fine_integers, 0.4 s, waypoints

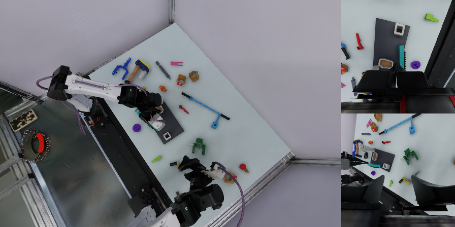R 283 -246 193, 61 52 -60, 30 -85 -43, 85. L 256 43 115, 10 -52 -85, -98 -17 -1, 0. Camera 217 -169 955, 15 21 -97, 81 -59 0
28268,-24645,19294,-24121,-1597,-9640,8460,25582,4333,11482,20865,-17552,6043,0

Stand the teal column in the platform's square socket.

28252,-24643,19300,-24124,-1595,-9629,8460,24242,2854,11382,24753,-19023,4335,3415
